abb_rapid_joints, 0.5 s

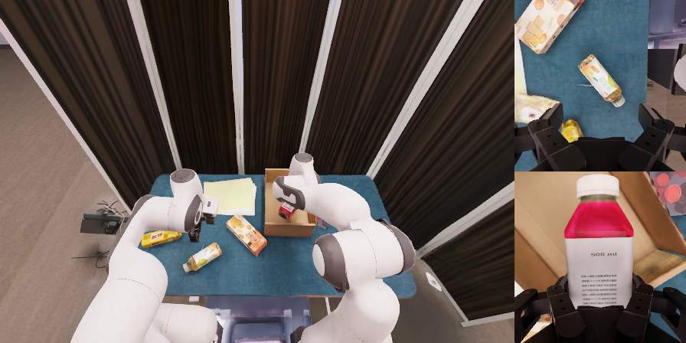R joints 14 11 -1 -122 1 133 0, 555 -132 185, 0 0 -100, -54 -84 0, 59. L joints 1 -40 -1 -154 0 112 45, 324 251 306, -3 1 -100, -100 -1 3, 85. Camera -73 11 1156, 64 3 -76, 7 -100 2
T_ROB_R: MoveAbsJ [13.5,11.0,-1.4,-121.7,0.5,132.6,-0.4], vmax, fine, tool0;
T_ROB_R: g_MoveTo 58.7;
T_ROB_L: MoveAbsJ [1.1,-40.1,-1.1,-153.7,0.0,111.8,44.6], vmax, fine, tool0;
T_ROB_L: g_MoveTo 84.9;

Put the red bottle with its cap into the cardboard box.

T_ROB_R: MoveAbsJ [9.6,22.2,-0.2,-105.2,0.1,127.3,-21.8], vmax, fine, tool0;
T_ROB_R: g_MoveTo 18.8;
